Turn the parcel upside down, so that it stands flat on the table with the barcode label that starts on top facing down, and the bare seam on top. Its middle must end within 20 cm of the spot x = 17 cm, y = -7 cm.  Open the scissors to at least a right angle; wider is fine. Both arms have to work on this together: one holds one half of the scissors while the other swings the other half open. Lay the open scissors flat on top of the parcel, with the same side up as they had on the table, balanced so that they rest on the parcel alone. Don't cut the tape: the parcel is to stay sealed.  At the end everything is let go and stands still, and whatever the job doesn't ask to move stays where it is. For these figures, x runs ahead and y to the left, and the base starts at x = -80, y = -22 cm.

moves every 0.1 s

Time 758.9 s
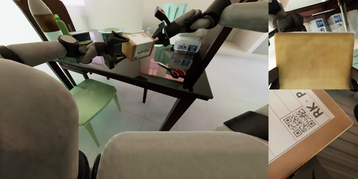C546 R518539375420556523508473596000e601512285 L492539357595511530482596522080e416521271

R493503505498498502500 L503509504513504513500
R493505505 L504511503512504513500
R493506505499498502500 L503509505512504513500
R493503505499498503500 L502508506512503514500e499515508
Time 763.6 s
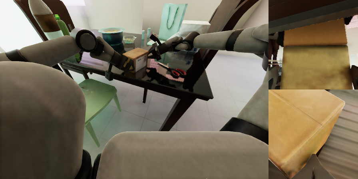C546 R516563386415551513507487599000e591520297 L490565360550568553428499569090e413529273

R507492508 L485489489
R506489508 L480488486
R510489504503508500500 L484476496498500499500
R514488501504516498500 L492465507494500498500e507487507
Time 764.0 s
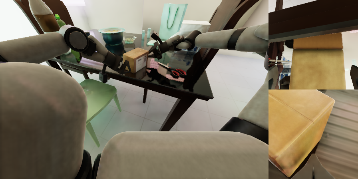C546 R518563387416552518513487598000e592519296 L485563355552571548429505570090e412524267

R520487500505521498500 L502459512493501496500e511492519
R522481500507520498500 L509457509494502495500
R523482497507520497500 L512464506492502495500
R524485495506520496500 L514467505492502495500
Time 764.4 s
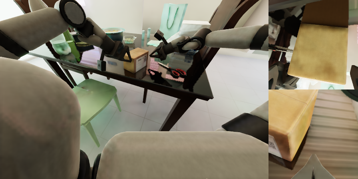C546 R526560385427554542538481590000e601515287 L488551356557574536431519570090e417522276

R526485493506520496514 L520467504492502495485
R529485492506520496507 L523470503491501495485
R532486488504520496508 L528476502491500496475
R534486486503519495500 L532479500491499496484
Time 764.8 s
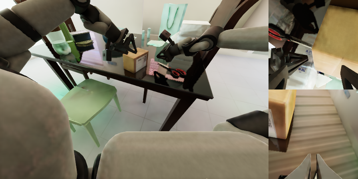C546 R537559379446557562559473576007e608515278 L498544356563574522434536566060e424519284

R533486485503517495507 L535484499492498496471
R532488484502515496507 L535487499493498497481
R529491486500513497500 L531489500494498498490
R527493488499511498506 L532492501495497499481
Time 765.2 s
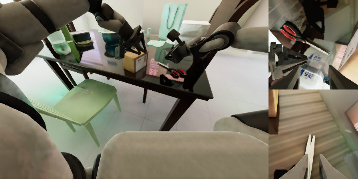C546 R548557373462560570570470564015e613517270 L511543353566574512435548559030e432513289

R527495487498509498506 L534496501495496500480
R528497486496509498500 L536499500495496501490
R526497488496508499505 L535501501496496501487
R523497489496506500505 L535503501496496502486
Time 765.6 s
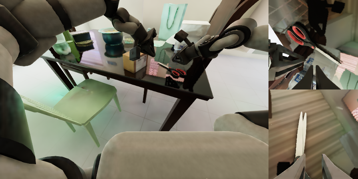C546 R558558367470566569575472559021e617521266 L525546351565576506432553550001e440509292

R522500489494505500500 L534506501496495502500
R519501491493504501500 L533507502497495502500
R515501492493503503500e504513495 L532509503497496503500
R516502494493503503500e503513496 L531511503496496504500
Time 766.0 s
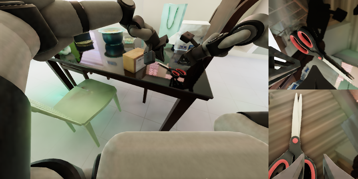C546 R564559363472572563578478559023e618524263 L538553350562579503428555542000e449509297

R514506494492502504500 L532513503496496504500
R513510495491502504500 L531513504497496504500
R511506498493502503500 L527512505497496504500
R508503499496502502500 L519507504499497503500
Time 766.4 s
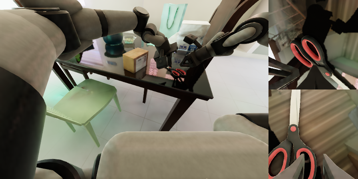C546 R568562361469577556580489559023e619526263 L549560350557582499424554536000e458510301

R506503499496501502500 L515506505499497502500
R505503500496501502500 L512506507499497502500
R506503501496502502500 L510505508499497502500
R504502501497501501500 L510504505
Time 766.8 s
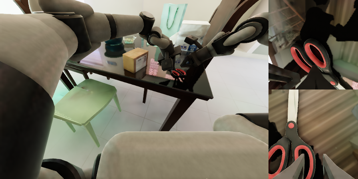C546 R569564361468579552580494559023e619526263 L554563350555583498422553533000e463512303

R503502500498501501500 L507502506500498501500
R503502500498501501500 L505502506
R503502500 L504501506500498502500
R503501501498501501500 L503501506
